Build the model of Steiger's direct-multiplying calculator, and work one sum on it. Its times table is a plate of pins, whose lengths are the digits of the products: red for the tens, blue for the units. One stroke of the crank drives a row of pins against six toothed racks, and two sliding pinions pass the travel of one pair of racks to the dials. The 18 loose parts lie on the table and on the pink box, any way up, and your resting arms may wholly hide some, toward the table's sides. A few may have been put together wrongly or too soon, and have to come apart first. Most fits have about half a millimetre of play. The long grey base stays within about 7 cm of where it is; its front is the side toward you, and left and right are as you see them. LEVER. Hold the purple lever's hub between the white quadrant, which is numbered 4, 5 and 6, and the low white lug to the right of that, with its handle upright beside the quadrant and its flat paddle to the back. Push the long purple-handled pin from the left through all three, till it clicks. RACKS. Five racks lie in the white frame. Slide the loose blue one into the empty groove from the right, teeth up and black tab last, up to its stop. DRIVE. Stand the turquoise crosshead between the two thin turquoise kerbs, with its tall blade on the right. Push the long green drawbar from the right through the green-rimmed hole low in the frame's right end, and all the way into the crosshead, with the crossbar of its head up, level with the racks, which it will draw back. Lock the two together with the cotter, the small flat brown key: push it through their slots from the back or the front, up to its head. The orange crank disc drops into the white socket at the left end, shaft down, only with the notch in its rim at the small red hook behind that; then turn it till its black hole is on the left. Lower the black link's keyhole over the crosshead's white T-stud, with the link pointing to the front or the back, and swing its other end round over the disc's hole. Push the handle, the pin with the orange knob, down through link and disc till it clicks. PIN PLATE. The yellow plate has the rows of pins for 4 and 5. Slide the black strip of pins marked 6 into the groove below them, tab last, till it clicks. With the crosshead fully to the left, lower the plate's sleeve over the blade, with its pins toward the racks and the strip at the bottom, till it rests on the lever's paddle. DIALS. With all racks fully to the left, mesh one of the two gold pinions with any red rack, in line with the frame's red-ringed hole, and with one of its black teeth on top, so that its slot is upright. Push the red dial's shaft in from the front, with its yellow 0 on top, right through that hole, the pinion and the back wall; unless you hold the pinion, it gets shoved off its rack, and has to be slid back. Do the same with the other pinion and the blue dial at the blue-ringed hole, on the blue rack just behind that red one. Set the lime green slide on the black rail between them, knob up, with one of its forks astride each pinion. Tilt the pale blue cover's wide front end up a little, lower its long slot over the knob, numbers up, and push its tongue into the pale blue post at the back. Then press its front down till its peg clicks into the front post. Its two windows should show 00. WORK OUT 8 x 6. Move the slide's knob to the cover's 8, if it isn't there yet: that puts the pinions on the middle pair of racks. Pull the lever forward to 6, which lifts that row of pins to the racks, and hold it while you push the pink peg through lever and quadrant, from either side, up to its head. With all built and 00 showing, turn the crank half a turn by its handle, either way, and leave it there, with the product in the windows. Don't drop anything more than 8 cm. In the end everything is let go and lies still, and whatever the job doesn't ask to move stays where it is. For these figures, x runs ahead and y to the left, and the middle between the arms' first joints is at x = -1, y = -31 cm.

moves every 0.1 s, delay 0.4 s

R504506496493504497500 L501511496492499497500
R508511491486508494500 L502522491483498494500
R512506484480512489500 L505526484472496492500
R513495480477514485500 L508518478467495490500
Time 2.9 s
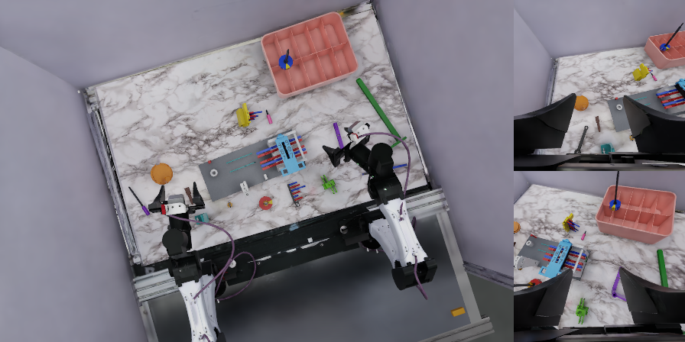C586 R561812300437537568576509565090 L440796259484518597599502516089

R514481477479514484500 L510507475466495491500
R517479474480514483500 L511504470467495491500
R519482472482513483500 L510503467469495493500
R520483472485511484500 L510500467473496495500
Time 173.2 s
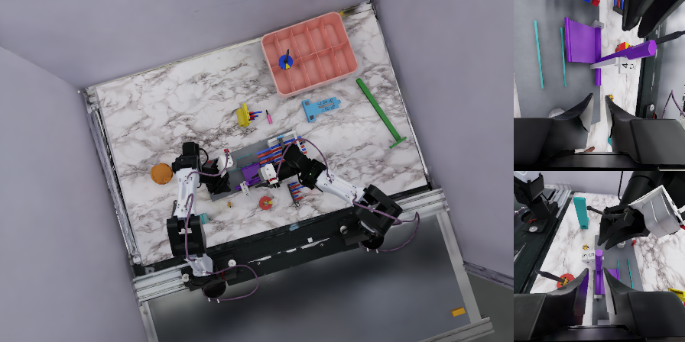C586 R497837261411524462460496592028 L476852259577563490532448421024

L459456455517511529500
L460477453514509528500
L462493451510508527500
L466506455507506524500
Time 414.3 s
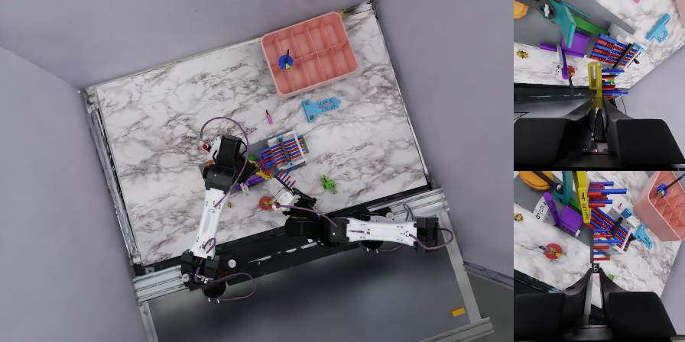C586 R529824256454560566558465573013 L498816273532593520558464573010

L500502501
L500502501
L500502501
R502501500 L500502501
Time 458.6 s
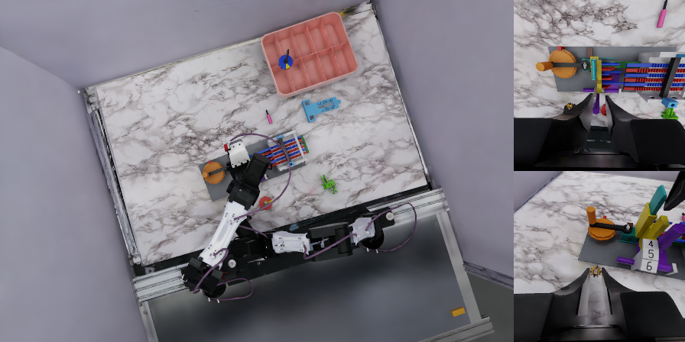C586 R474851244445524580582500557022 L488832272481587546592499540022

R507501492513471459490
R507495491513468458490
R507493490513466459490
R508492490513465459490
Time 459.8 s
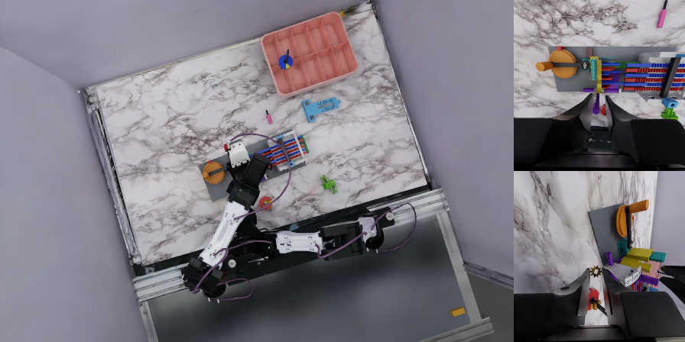C586 R484855240442562552484428568022 L488832272481587546592499540022

R514493470497461477490
R520494468495461477490
R524495465494460476490
R543497474490464471490
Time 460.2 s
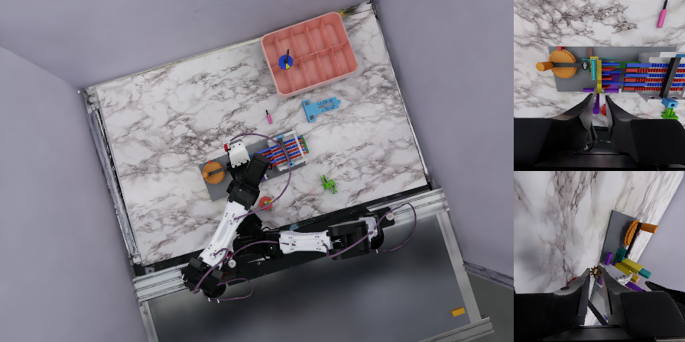C586 R488853237445574539449433554022 L488832272481587546592499540022

R561500482487468466490
R576500495486477464490
R583499505486485464490
R575496520495493469490
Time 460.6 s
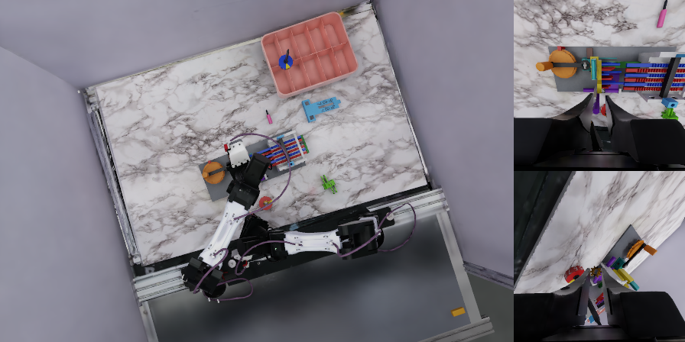C586 R493852231454586522420449533022 L488832272481587546592499540022

R566494530504497474490
R555493538511499479490
R548492544517500482490
R539505538515500485490
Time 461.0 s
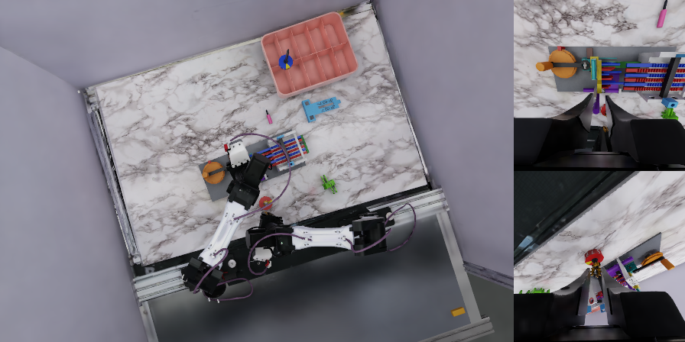C586 R510850233478597508404477519022 L488832272481587546592499540022

R531519529512500488490
R523533516506500491490
R514541505502500495490
R509542500500500496490
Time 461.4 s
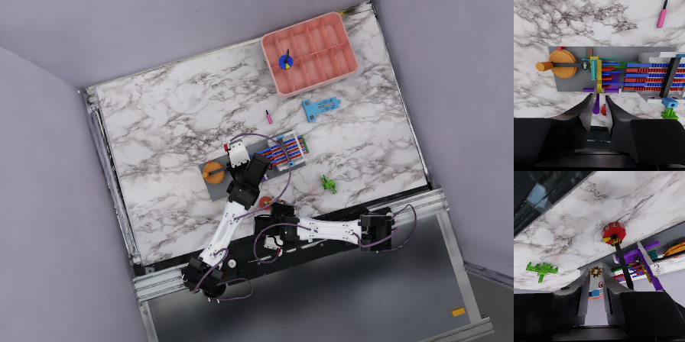C586 R521846245493598518402490518022 L488832272481587546592499540022

R508541497499500496490
R510534497499500495490
R511527497499500494490
R511520497499500495490
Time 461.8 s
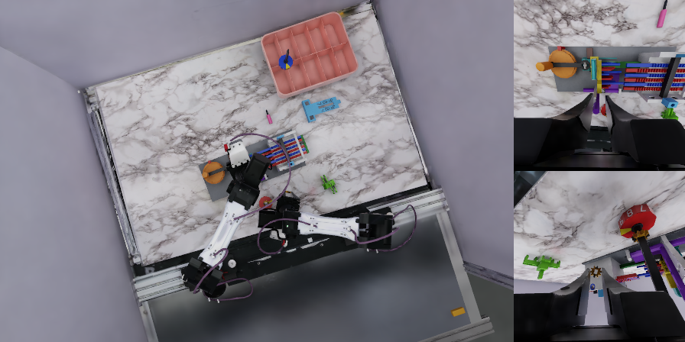C586 R527854251500597526402495519022 L488832272481587546592499540022

R511516497498500495490
R512514497498500495490
R512512497498500495490
R512512496498500494490
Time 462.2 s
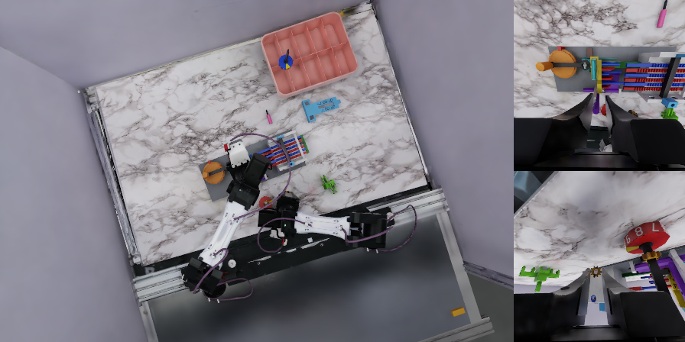C586 R528860251501596526402496519022 L488832272481587546592499540022

R513512496498500494490
R512511496498500495490
R509508497498500496490
R504504497
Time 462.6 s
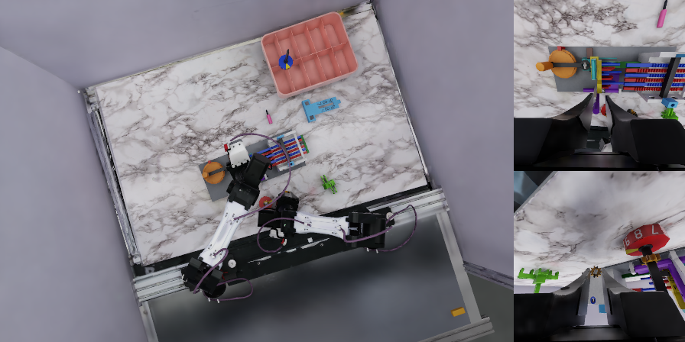C586 R527860251500596526402495519022 L488832272481587546592499540022

R501501498
hold
hold
hold
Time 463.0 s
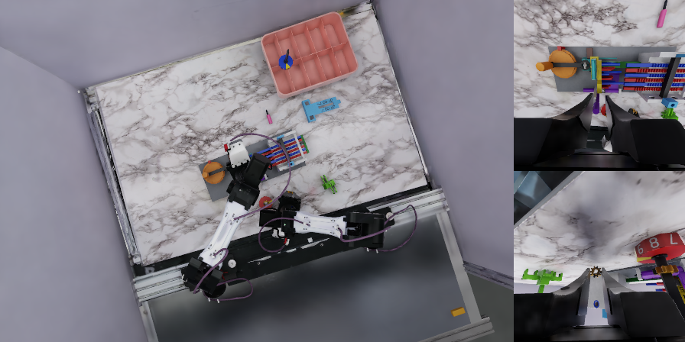C586 R530863251505596526402500519022 L488832272481587546592499540022

hold
hold
R500501500
R500502500
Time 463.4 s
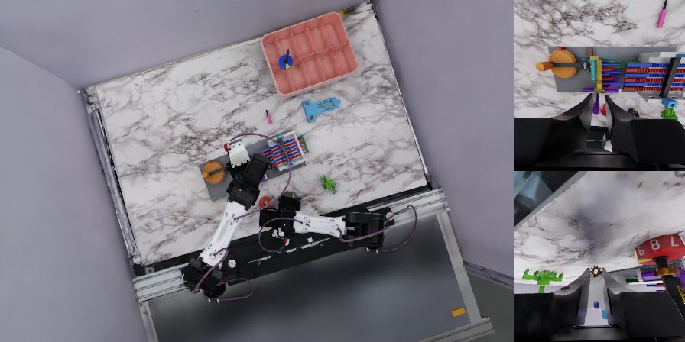C586 R531863251505597526402500519022 L488832272481587546592499540022

R500504500
R500505500
R500505500
R500505500
R499504500
R499504500
R499503500
R499502500
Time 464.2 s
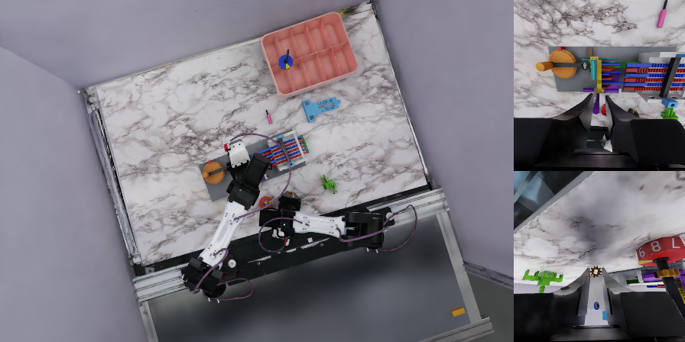C586 R531864251505597525402501519022 L488832272481587546592499540022

hold
hold
hold
hold
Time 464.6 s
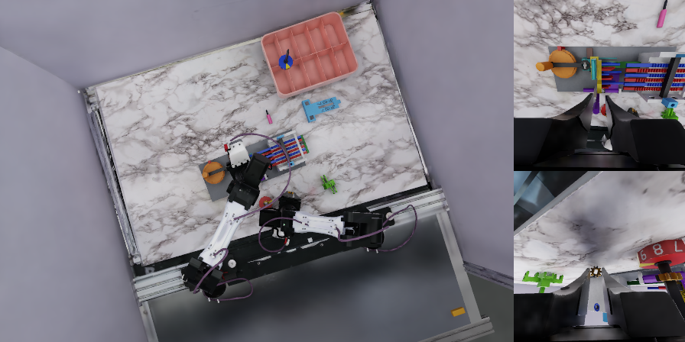C586 R531865251506597525402501519022 L488832272481587546592499540022

R500500500500500500516
R501500500500500499516
R501500500500500499515
hold
R500496496
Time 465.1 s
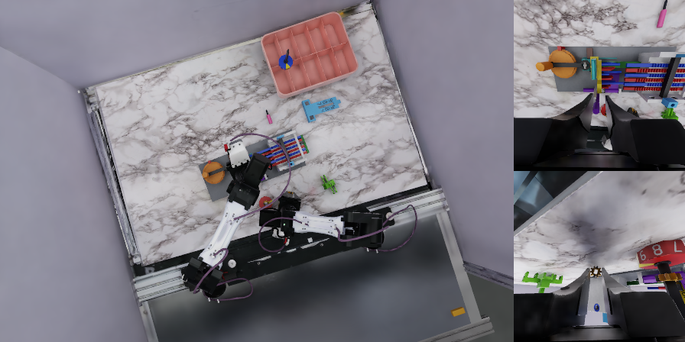C586 R531865251505597525402501519022 L488832272481587546592499540022

R499493491
R497486485
R496479478
R494476479
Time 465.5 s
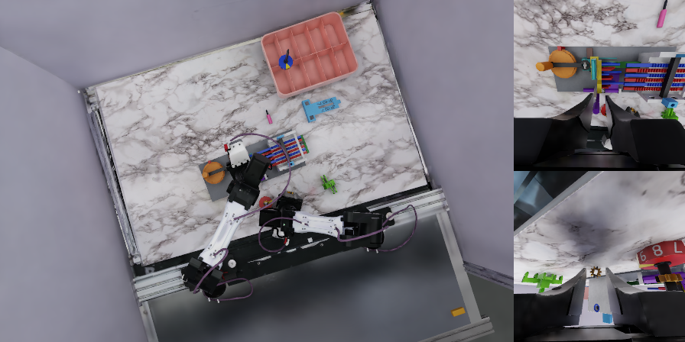C586 R531865251506597525402501518037 L488832272481587546592499540022

R495476482
R499481489
R500485493
R499487496
R497488496
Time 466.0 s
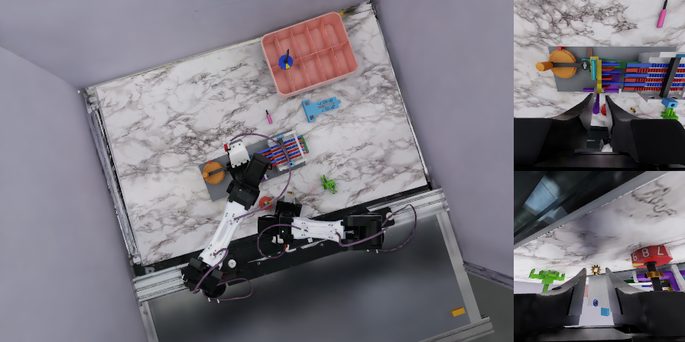C586 R530862245506597525401502516037 L488832272481587546592499540022

R496488496
R495488496499500503500
R496489497499500503500
R498492498
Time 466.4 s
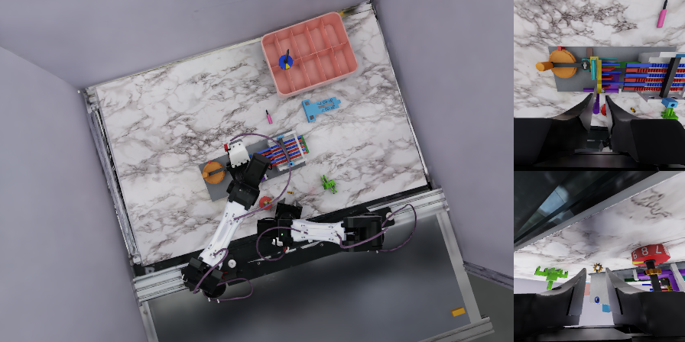C586 R531861244508596525402504518037 L488832272481587546592499540022

R499495499
hold
hold
hold
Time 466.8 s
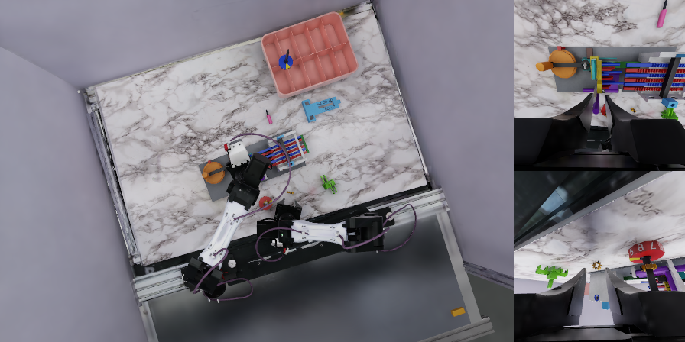C586 R530858244506597525402502518037 L488832272481587546592499540022

hold
R503492500501500497500 L494497500500502499500
R506484500501500495500 L488494499500504498500
R506466500501500494514 L475488497501507497500
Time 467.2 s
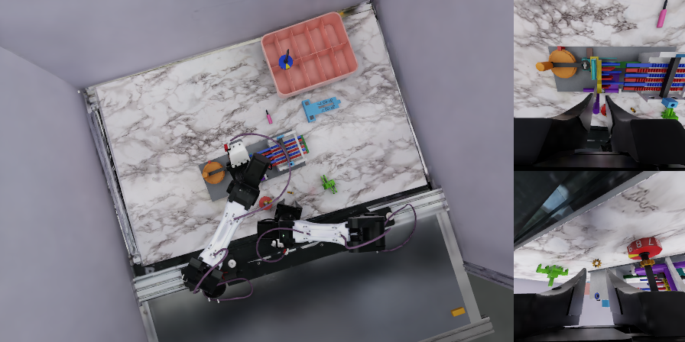C586 R530858243506597525402501518037 L488832272481587546592499540022

R507452501501500493514 L464481495502509496500
R502435504501504498519 L449474491505511496500
R499424507501508503510 L442469488508513496500
R488434521501521515507 L440471482510514497500
R479448534501533524500 L442473479512515499500
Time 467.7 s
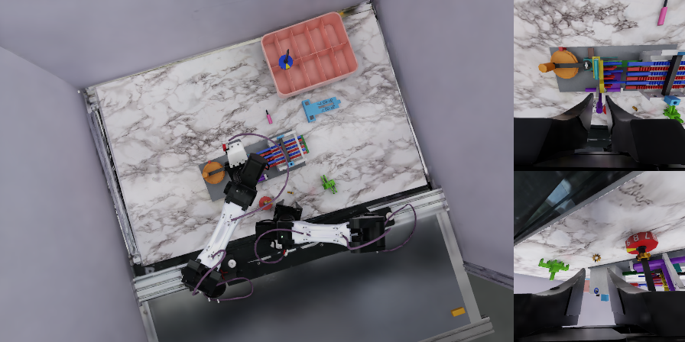C586 R529852243508597525402504518046 L485831271483587546593499537022

R473473549500541529500 L450477478513515501500
R466489556500544532500 L456481478513515503500
R462500559500544534500 L463484479513514505500
R457505562500543537500 L467486480513513506500
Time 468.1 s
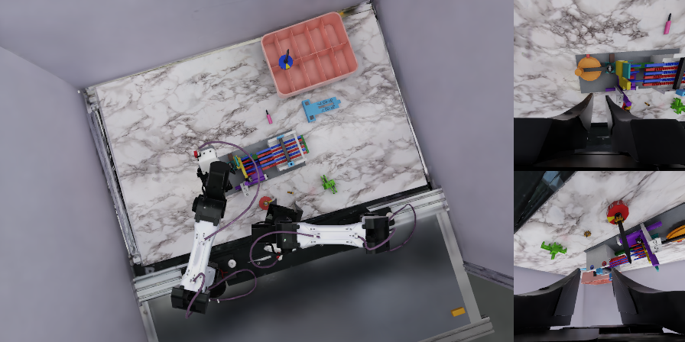C586 R522828245496597524405489530060 L463820265489583555594492532022

R456507567501543538500 L473489482512512507500
R457508571501543539500 L476490484512511508500
R463508576501543539500 L482493488511510508500
R468508579501542540500 L485495490510508507500
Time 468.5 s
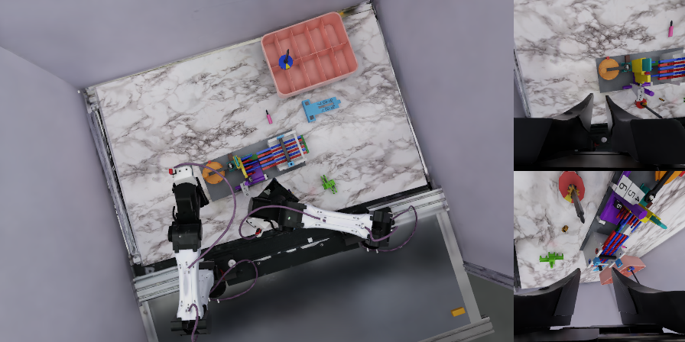C586 R517825260483595527429469563060 L449815257489577563596492526022

R476506583502541540500 L489496495508506505500
R482505585502540540500 L491497498506504504500
R487501586503539541500 L495498502504504502500
R492497586504537542500 L498500505503504501500
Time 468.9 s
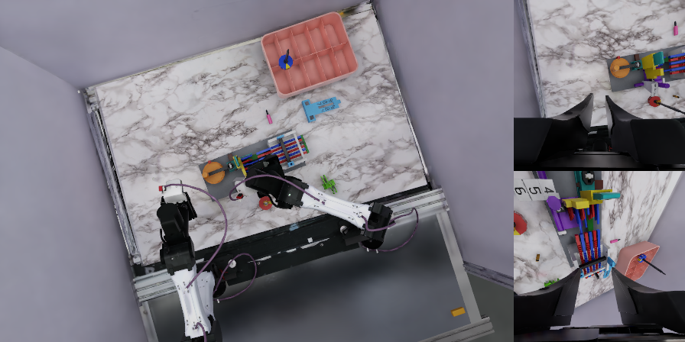C586 R509825280466586538474452584060 L441812249487569571598497521022

R500493588505536543500 L500501506503504500500
R506489590507535544500 L500501506503503500500
R514486589508534544500 L500501506502503500500
R521484587510532543500 L499500506503502500500
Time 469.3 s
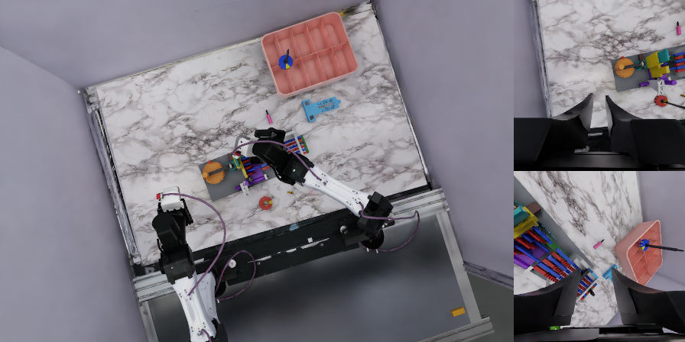C586 R507825303458572555525451584060 L438810246485566574598500520022

R526484578511528540500 L500499505502502500500
R529483572512525538500 L500500504
R529484563512521534500 L500500502
R530485557513518530500
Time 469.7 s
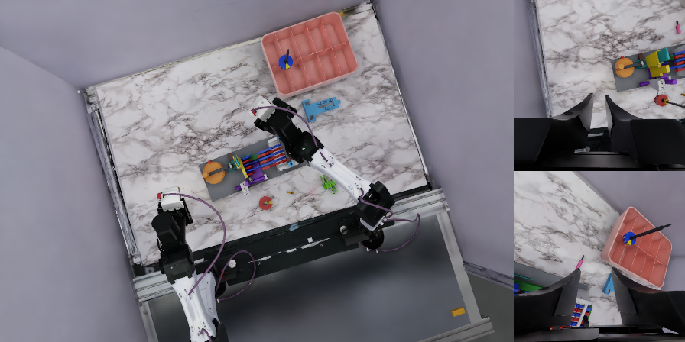C586 R513822328458555573568466565060 L438811246486565574598500518022

R524501544511513523500
R519516533509510517500 L500502500
R508528524506505510500 L500502500
R502532521503503505500
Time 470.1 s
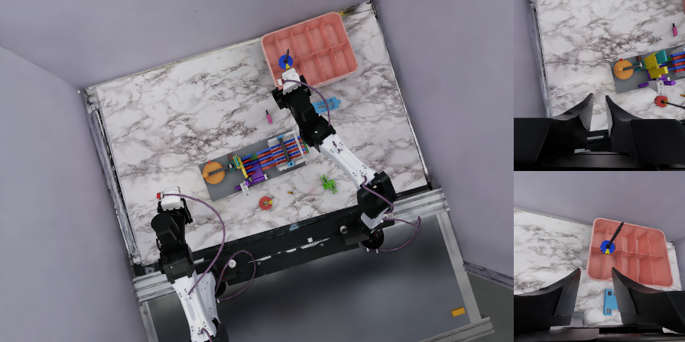C586 R525817350466535587591489540060 L438810248488564576599500517022

R500522521503502503500
R501512520504502503500
R501500518506502504500
R500490517507502505500
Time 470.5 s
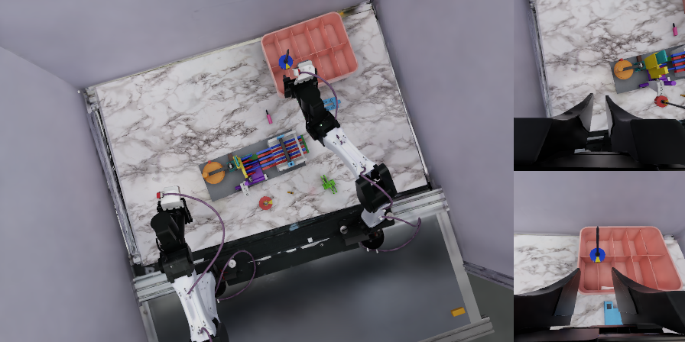C586 R529822356469529591594497533060 L438811248488564576599499516022

R501486516508502505500
R501486515508502505500
R502490514507502504500
R502490514507502504500
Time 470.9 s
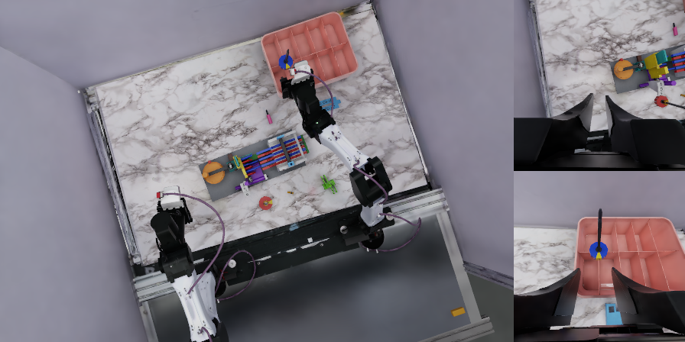C586 R528830357470533589594497533060 L438811248488564576599499516022

R502491513506502504500
R501491510506501503500
R500491506505500502500
R498492503504500502500
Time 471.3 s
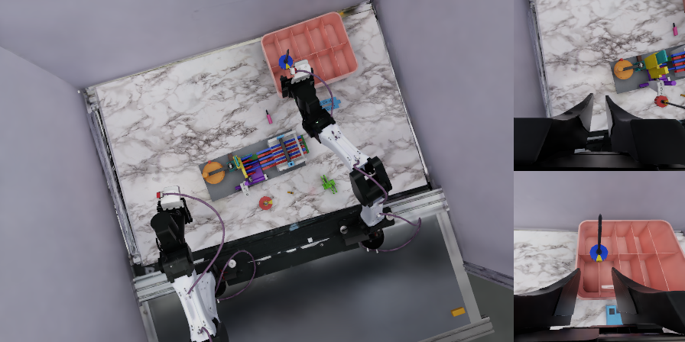C586 R528829358469532590594498533060 L438811248488564576599499516022

R499495501
hold
R500502498
R501503498
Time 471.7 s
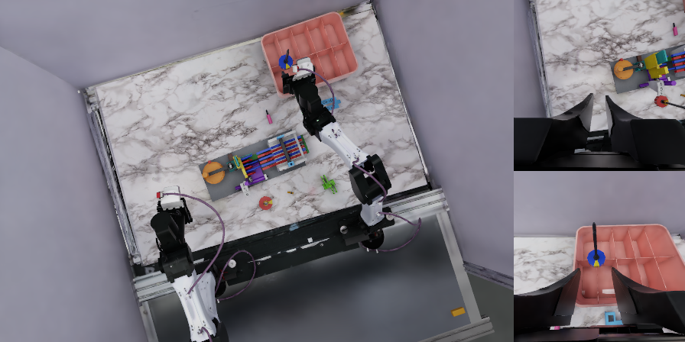C586 R528827361470526592595499532060 L438811248488564576599499516022

R501503498
R502503499
R501503498
R501503498
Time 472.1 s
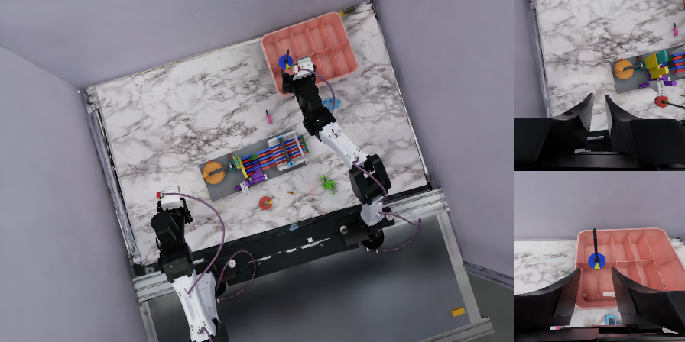C586 R528826362470524592595499531060 L438811248487564576599500517022

R501503498
R501503499
R501503498
R499504502499499499484
R498506505498499499483
R495509512498498499474
R492511518499497500485
R491511524499498500490
R492510524
R492506522
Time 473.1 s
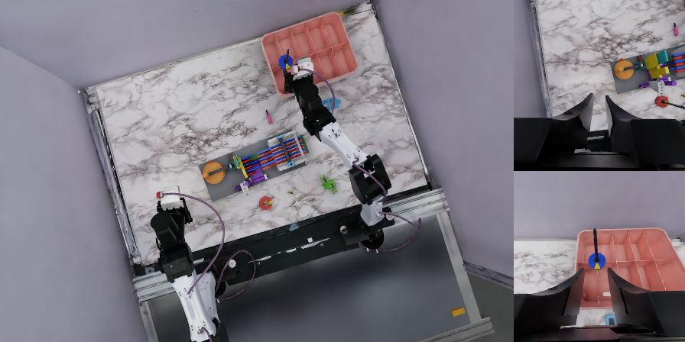C586 R527827362469525592595499532040 L438811248487564576599500517022

R492503519
R494501515
R495501512
R497501507
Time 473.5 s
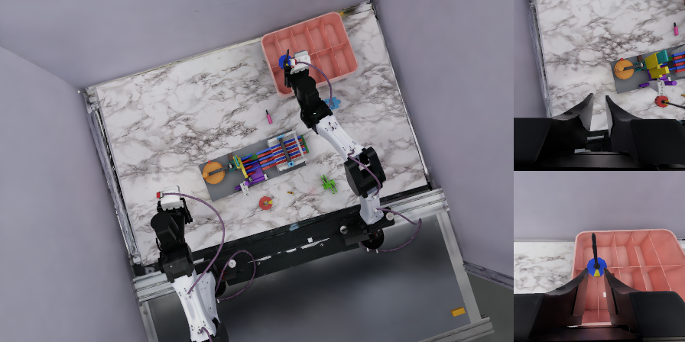C586 R525830369469526591595500532030 L438811248487564576599500517022

R498501505
R498501503
R498500503
R498500503
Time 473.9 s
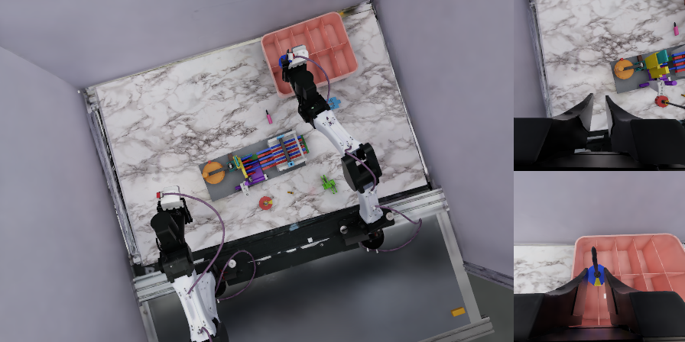C586 R524831372468525591594500533030 L438811248487564576599500517022

R498499503
R498500503
hold
hold
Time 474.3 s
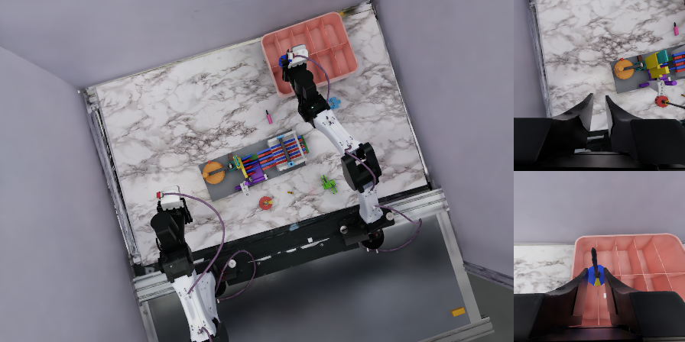C586 R524831373468526591594500533030 L438811248487564576599500517022

hold
hold
hold
hold
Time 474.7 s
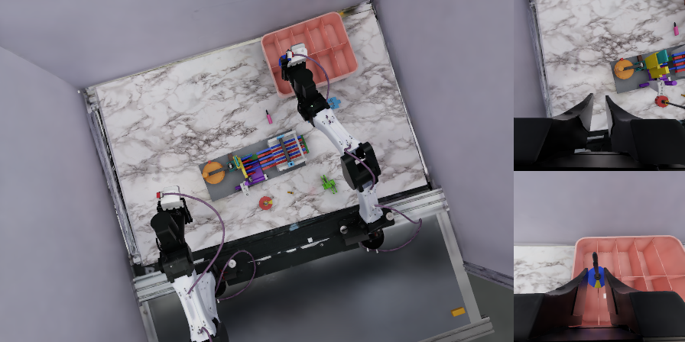C586 R523831373468526591594500534030 L438811248487564576599500517022

R500499500501500501471
R500499500501500501471
R500499500501500501481
R500499500501500501495
R500499500501500501495
